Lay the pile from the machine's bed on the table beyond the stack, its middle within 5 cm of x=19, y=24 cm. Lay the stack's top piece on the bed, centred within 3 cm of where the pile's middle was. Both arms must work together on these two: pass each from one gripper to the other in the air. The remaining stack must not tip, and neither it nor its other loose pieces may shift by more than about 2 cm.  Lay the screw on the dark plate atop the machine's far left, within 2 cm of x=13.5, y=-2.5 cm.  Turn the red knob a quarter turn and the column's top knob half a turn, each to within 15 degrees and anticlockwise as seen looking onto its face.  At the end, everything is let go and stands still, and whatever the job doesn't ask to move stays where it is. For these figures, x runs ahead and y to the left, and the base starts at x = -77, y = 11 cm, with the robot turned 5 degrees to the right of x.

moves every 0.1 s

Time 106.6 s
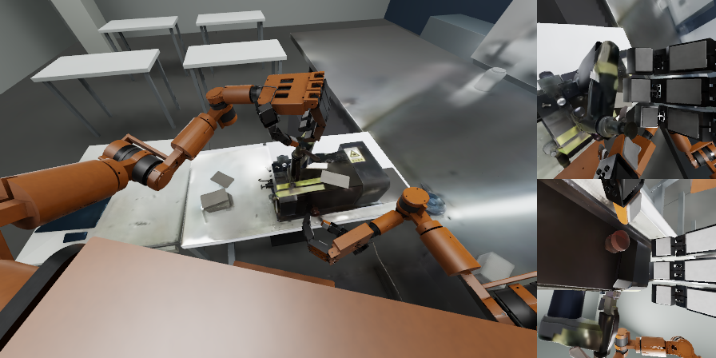C553 R547673324473524593579561507049e628627251 L525595359509599504588490547013e424594325 E512551

L500501501500488500500
L500501502500482500500
L499503502500476500500
L499503502500472500500
L498504503500470500500e477535471
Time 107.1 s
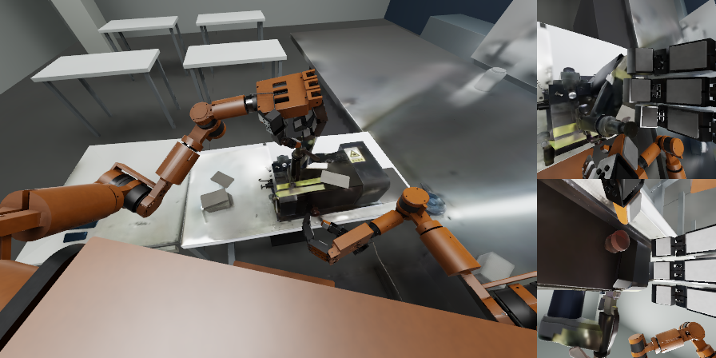C553 R547673324473524593579561507049e628627251 L525595359506600507562491578013e412613314 E512551

L498503505500469500500e480527475
L498501506501469500500
L498502506503469501500
L497501507504471501500
L496502507501472501500e571527425
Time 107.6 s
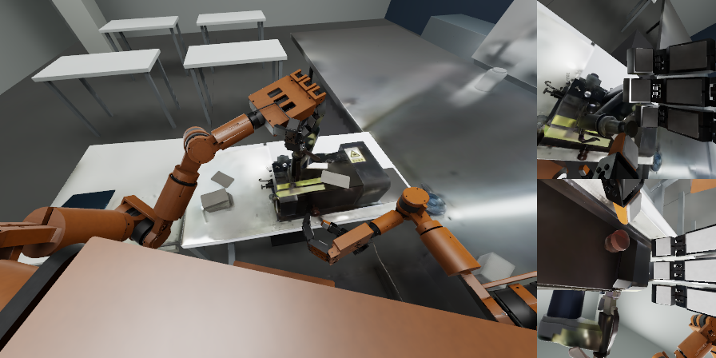C553 R547673324473524593579561507049e628627251 L525595360503599510521490597013e416625298 E512551

L497502504500481500500e558513439
L499501500499488500500
L500500499499494500521
L501498500500498500521
L500499499500500500523
